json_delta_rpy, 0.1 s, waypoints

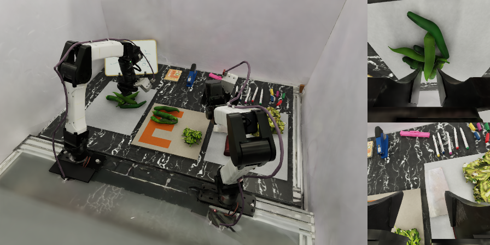R 360 -195 142, 93 -5 -37, -11 -98 -14, 88. L 370 265 75, 0 -5 -100, -100 6 0, 29. Camera -427 -285 829, 66 21 -72, 30 -95 -1

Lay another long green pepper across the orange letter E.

{"right": {"position": {"x": 0.2, "y": -0.1, "z": 0.4}, "rotation": {"roll": 0.0, "pitch": -0.1, "yaw": 0.0}}, "left": {"position": {"x": 3.0, "y": -0.9, "z": -8.4}, "rotation": {"roll": -0.5, "pitch": -0.2, "yaw": -0.3}}}
